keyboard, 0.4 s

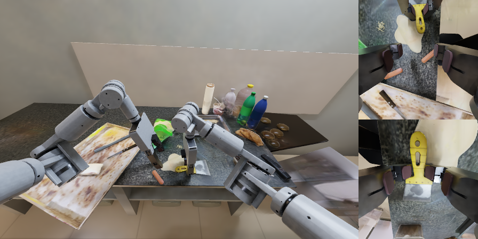R 81 715 440, 5 100 1, -11 -1 99, 26. L -88 614 442, 34 94 0, 0 0 -100, 102. Base. Camera 725, 2 60 80, 100 -4 0

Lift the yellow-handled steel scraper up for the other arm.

R> d2 r9 x2 L> x1
